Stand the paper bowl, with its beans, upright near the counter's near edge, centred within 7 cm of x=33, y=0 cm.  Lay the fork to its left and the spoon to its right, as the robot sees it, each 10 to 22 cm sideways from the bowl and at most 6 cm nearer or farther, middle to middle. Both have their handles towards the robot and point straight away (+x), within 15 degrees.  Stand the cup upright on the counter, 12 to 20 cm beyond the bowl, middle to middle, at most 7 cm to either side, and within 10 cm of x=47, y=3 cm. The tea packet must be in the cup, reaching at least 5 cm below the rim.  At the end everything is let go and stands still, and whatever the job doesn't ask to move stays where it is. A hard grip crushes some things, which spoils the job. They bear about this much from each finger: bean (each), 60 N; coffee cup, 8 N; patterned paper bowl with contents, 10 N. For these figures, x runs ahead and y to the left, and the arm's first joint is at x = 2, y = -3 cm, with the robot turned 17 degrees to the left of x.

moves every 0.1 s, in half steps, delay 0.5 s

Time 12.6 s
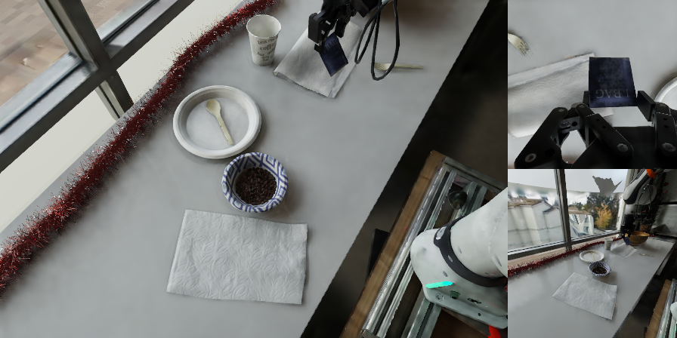C564 R538638396500600502432501426064e592522301

R442488557519456538500
R438492564519458538500
R434494571517458538500
R433498575517458538500
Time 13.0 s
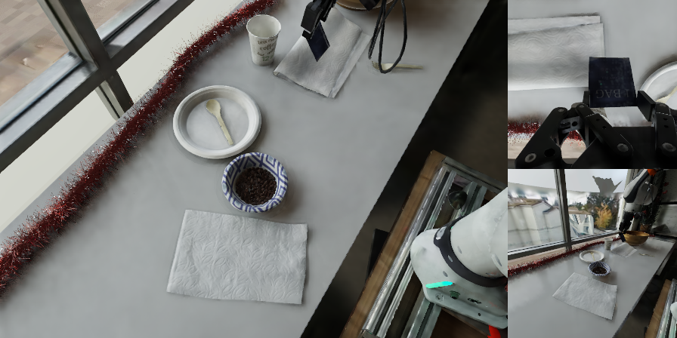C564 R530634402484598509448499415064e592522300

R434502578515458537500
R437504574509460536500
R453502562507468529500
R456502557506474524500
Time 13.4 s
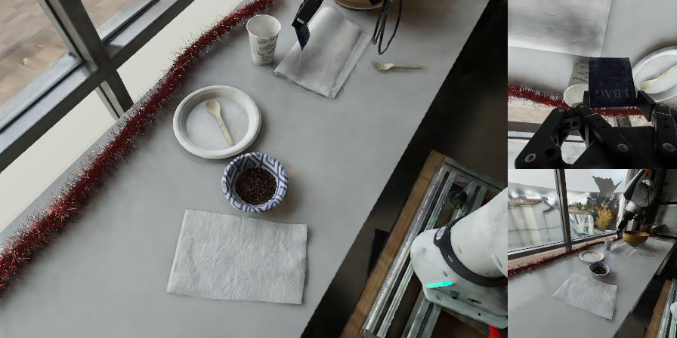C564 R521631408460591510470497405064e590523304

R458502549505478522500
R460500543505480522500
R463500540503482519500
R467500537503484519500
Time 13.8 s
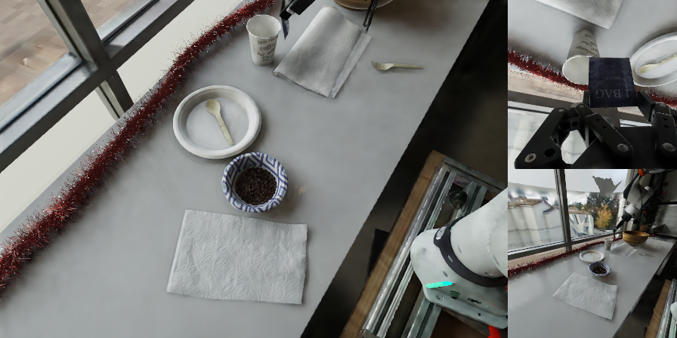C564 R513632416444583505488498401064e585527311

R473498530502488515500
R476498529502490515500
R474498526502490515500
R474498528502490515500
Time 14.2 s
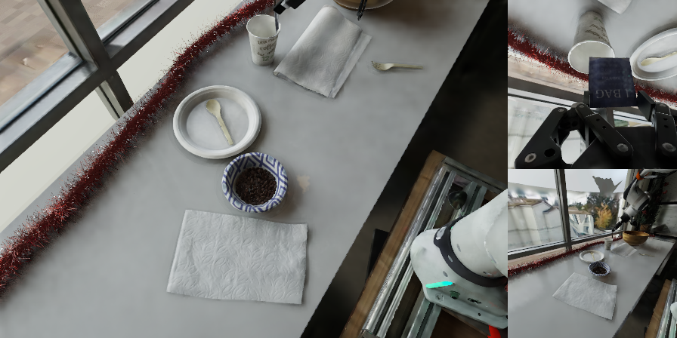C564 R509632420438578500498499400064e581530317

R476498527502490515500
R481498524501492513500
R484498521501496511500
R487496517502498509500
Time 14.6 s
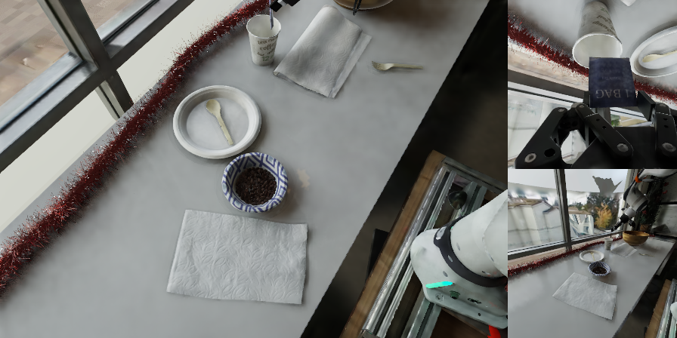C564 R507632423434575497503499400064e579532321

R488494513502498509500
R489494511502498509500
R491494512502498509500
R493498511502498507500
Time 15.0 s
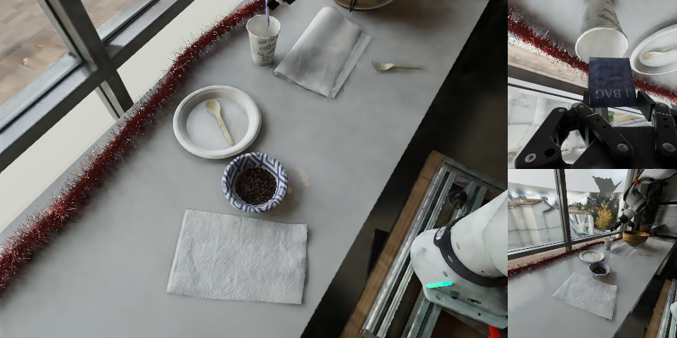C564 R505633424433574494506498400064e579534324

R496500509
R497500505
hold
hold
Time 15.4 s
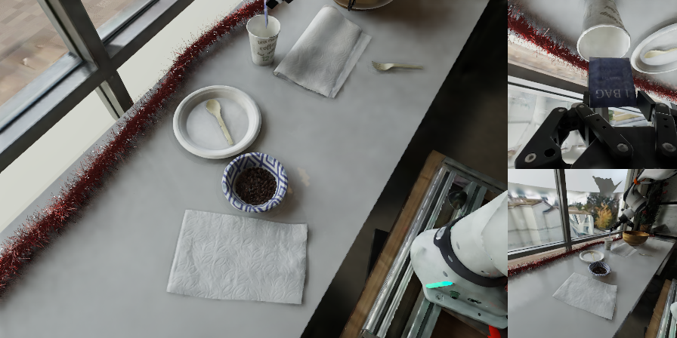C564 R504632425431572494507499400064e578535325

hold
hold
hold
hold
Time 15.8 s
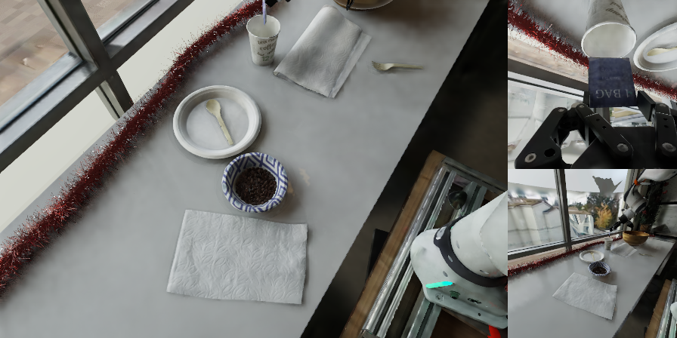C564 R504632427430571494508500400064e578535326

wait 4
R502514499
R502526499
R502542499
R502556499
R502564501
R501568502
R501550504
R500546506
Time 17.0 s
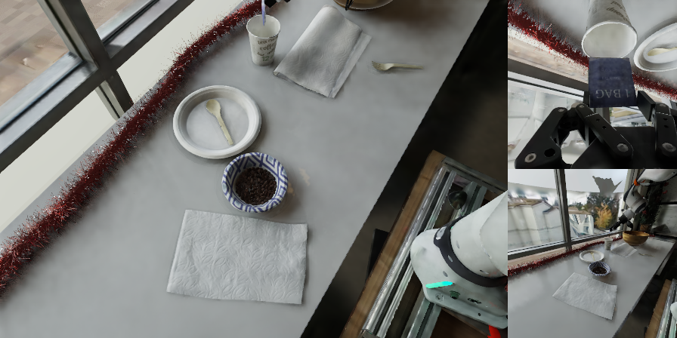C564 R503633426430571494508500400064e578536326

R500538506
R502530509
R502530509
R502528509
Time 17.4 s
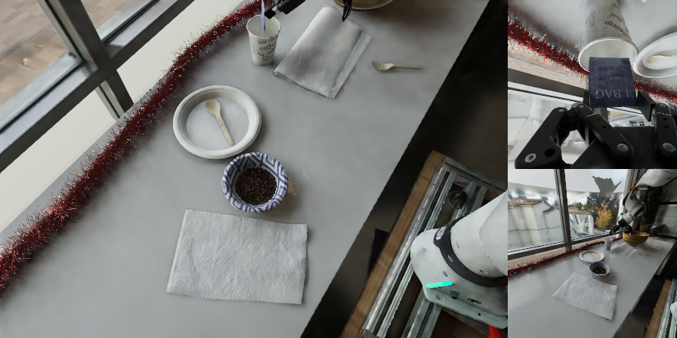C564 R504641426430571492509498400064e576538329

R502528509
R502528509
R502524509
R502524509
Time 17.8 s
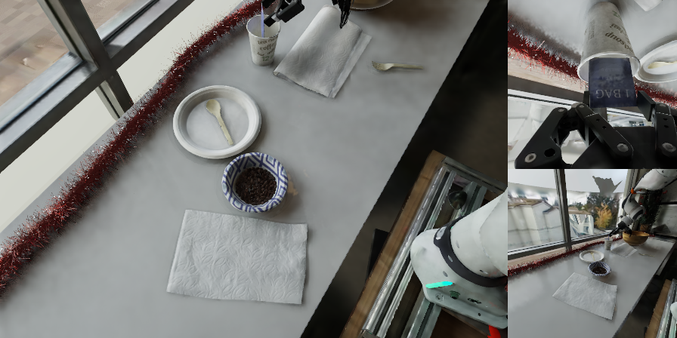C564 R503646425429570492509498400064e575540331

R500526508
R500522508
R500518508
R502514509
